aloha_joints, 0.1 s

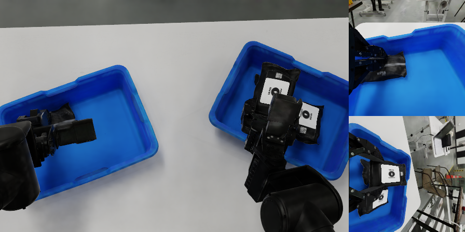R joints -5 -8 22 -81 -31 13 -38, 486 -198 98, 75 -25 -62, -32 -95 0, 68. L joints -41 40 -77 -72 -5 40 -9, 492 321 43, 55 11 -83, -82 -11 -56, 3. Camera 138 27 1024, 34 -1 -94, -3 -100 0
[-0.717, 0.692, -1.346, -1.263, -0.090, 0.698, -0.163, 0.03, -0.082, -0.144, 0.381, -1.419, -0.547, 0.227, -0.667, 0.66]

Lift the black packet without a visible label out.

[-0.709, 0.697, -1.355, -1.283, -0.088, 0.709, -0.183, 0.02, -0.143, -0.090, 0.383, -1.204, -0.520, 0.114, -0.607, 0.50]
